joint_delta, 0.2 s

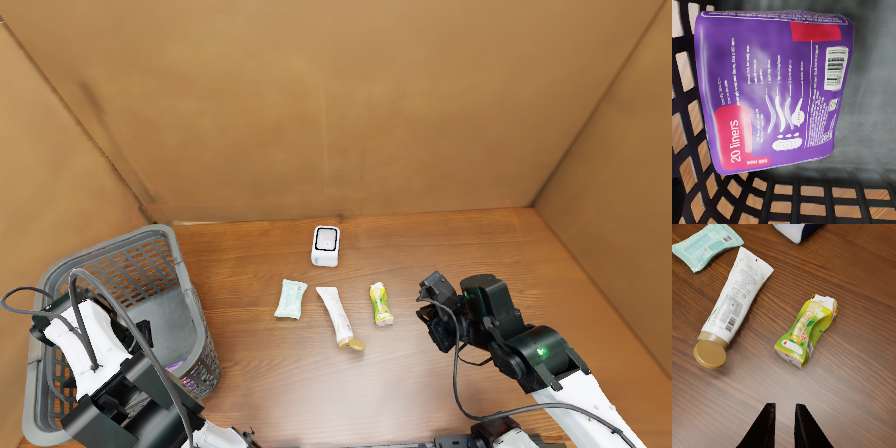R joints 19 50 53 -52 -12 -11, 232 -134 245, 57 40 -72, 58 -82 0, 11. L joints 51 98 86 -83 -1 -67, 181 474 171, -7 -4 -100, 89 45 -8, 100. Camera -40 59 851, 67 -2 -74, -5 -100 -2

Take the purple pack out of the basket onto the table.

R500500500500500500499 L506512489505495495501
